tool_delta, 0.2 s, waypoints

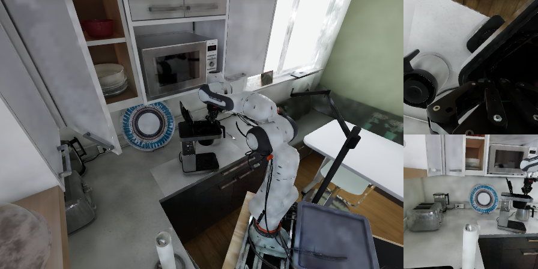R 68 690 1043, 0 100 2, -59 1 -81, 5. Camera 1208, 0 60 80, 100 0 0

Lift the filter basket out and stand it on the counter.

R499499478499501500495
